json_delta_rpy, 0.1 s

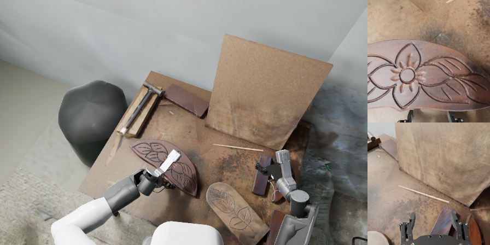R 462 -328 193, 79 21 -58, 25 -97 0, 70. L 407 102 23, 30 -23 -93, -59 -80 1, 70. Camera 27 33 1292, 48 0 -88, 5 -100 2

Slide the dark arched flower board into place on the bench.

{"left": {"position": {"x": 6.8, "y": -7.2, "z": 0.1}, "rotation": {"roll": 0.0, "pitch": 0.0, "yaw": 1.4}}}
